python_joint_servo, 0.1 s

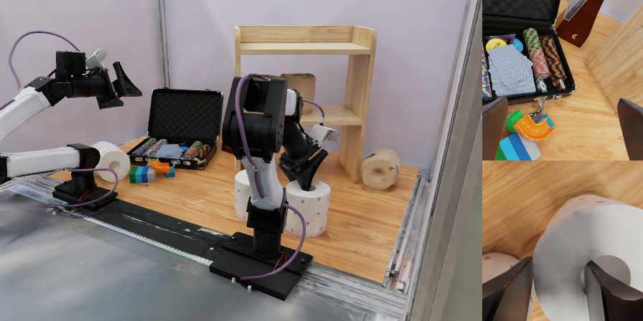R joints 13 56 40 -50 22 39, 204 -306 111, 45 -29 -85, -52 -85 1, 44. L joints -5 11 36 -33 0 -27, 190 271 280, 99 -10 -14, -3 -89 46, 91. Camera -668 -616 553, 80 45 -38, 49 -87 0
right.servo_j([0.222, 0.980, 0.702, -0.872, 0.377, 0.680])
right.gripper.move(0.044)
left.servo_j([-0.094, 0.193, 0.635, -0.580, -0.004, -0.474])
left.gripper.move(0.091)

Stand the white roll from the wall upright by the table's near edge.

right.servo_j([0.331, 0.883, 0.682, -0.892, 0.524, 0.733])
